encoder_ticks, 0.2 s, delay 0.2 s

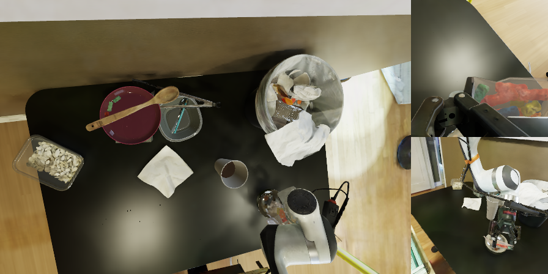R joints -17 32 -14 -118 -43 120 -61, 348 -387 143, -58 -45 -67, -78 56 29, 80. Camera 761 100 821, -6 -20 -98, -7 -98 21
1855,2410,1884,707,1563,3416,1355,80

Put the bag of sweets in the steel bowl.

1858,2452,1891,724,1562,3458,1384,70
